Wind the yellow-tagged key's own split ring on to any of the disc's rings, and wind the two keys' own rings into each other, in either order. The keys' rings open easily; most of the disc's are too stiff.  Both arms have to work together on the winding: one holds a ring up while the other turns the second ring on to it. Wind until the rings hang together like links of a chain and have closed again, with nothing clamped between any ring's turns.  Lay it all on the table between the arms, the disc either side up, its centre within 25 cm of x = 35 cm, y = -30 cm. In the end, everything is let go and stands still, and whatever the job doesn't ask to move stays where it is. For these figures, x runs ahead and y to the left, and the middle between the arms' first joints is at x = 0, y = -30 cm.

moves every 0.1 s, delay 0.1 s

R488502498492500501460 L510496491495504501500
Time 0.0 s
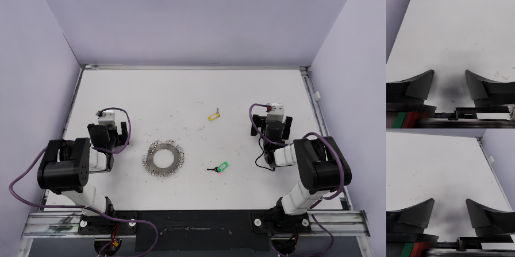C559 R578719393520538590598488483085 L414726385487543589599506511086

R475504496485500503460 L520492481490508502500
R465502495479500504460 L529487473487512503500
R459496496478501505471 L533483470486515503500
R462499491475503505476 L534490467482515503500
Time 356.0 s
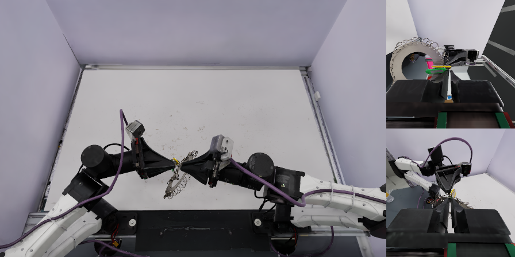C559 R491651315403499523523506597002 L486650317597493523492400504003

R507499481503481500499 L504499487505511500498
R506500482503483499499 L504499489504508500498
R506500484503484499499 L503499491504505500498
R507499486504484499499 L504499493504504500498
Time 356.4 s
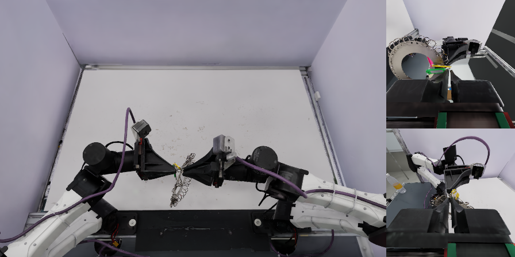C559 R493650311400499503503505600002 L487649312599492510492400500003

R507499487504484499499 L505499494504506500498
R507498486504483499499 L506499494505509500498
R506497487504485500499 L505498495506509499498
R505495489504489501499 L503496497505506499498
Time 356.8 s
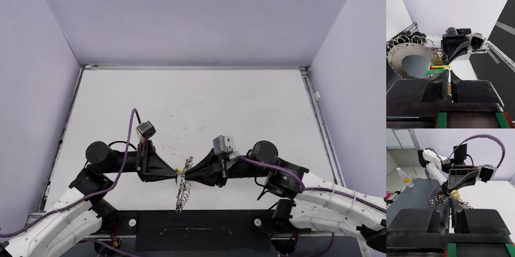C559 R494651309400500491491504600002 L488650310600493502493400499003

R504493491504493501499 L501494498505502498498
R503492494503496502499 L500493499504500498498
R503492497503498502499 L501493501503498498498
R503493498 L501494502502497498498
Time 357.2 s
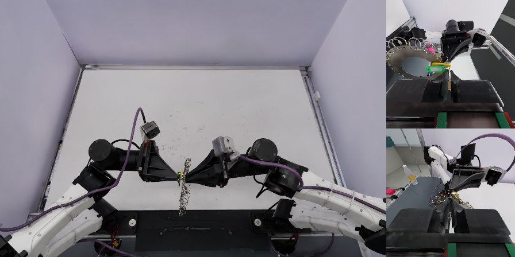C559 R494652307401500485485503599002 L488650309600493496493400498003

R503494498 L501494502502497499498
R502494499 L501495504501497499498
R502494500 L501496505
R502494500 L501496504
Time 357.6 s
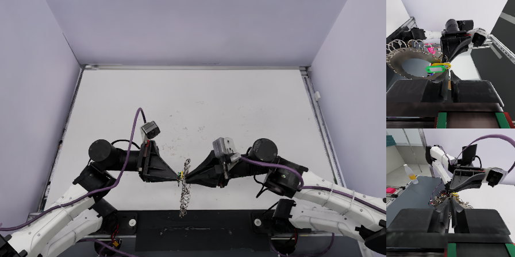C559 R494651307401500484484501599002 L489650309600492496492400496003

R502495500 L500496503
R502496499 L500498502
R501498499 L500500502
L500501502
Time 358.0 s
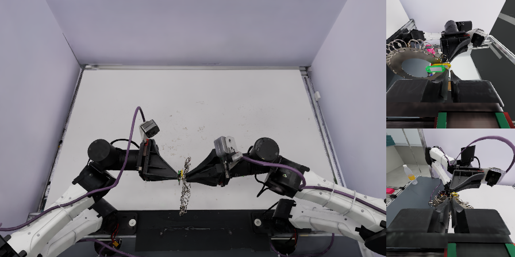C559 R495650307401499485485501599002 L489649309600491497491400496003

L500501501
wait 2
L500502500
L500502501
R501500496500495499499 L502502498501506501498
R502500494501491499499 L504501495503511501498
